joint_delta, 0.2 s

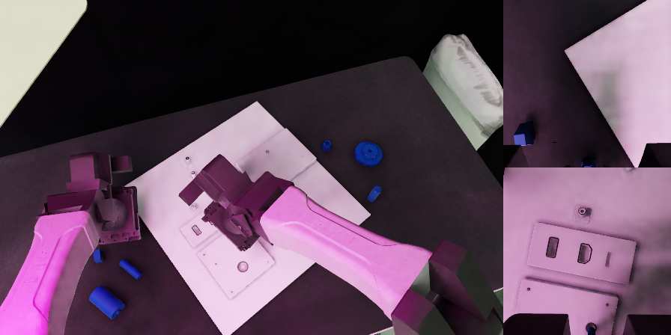R joints 29 113 86 -43 0 -2, 358 -49 50, 30 16 -94, 52 -85 2, 9. L joints -10 123 95 -41 0 0, 444 172 20, 34 -6 -94, -18 -98 0, 31. Camera 144 8 757, 45 -15 -88, -31 -95 0

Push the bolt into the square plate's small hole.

R499501492508499499491 L500500500500500500501
